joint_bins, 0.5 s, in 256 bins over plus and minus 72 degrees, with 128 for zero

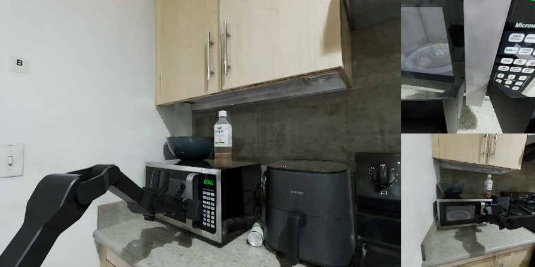R joints 9 129 95 16 15 4, 646 61 135, 95 -11 -30, -11 -99 1, 28. Camera -20 -318 376, 90 44 5, 44 -90 0

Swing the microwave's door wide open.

129 125 123 130 129 128 60
